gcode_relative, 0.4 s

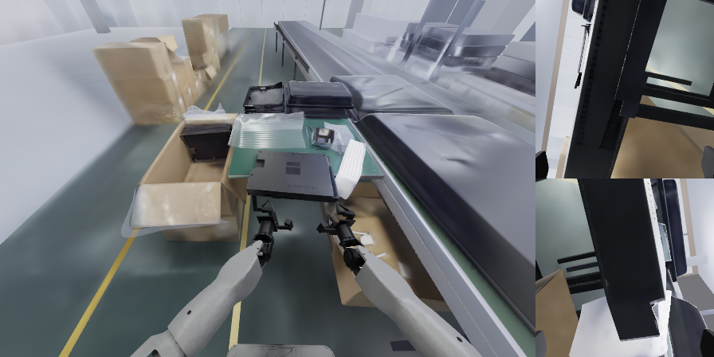R 610 -225 -8, 99 13 -7, 10 -23 97, 89. L 624 50 -10, 98 -18 -8, -12 -23 -97, 89. Base. Camera 158 58 656, 70 1 -72, 1 -100 0

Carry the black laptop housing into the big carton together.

T1 G91 G1 X7.8 Y4.6 Z18.7 A-11.7 B-5.6 C7.0 S89.1
T2 G91 G1 X9.9 Y-39.5 Z17.5 A11.7 B-6.3 C-7.3 S88.4
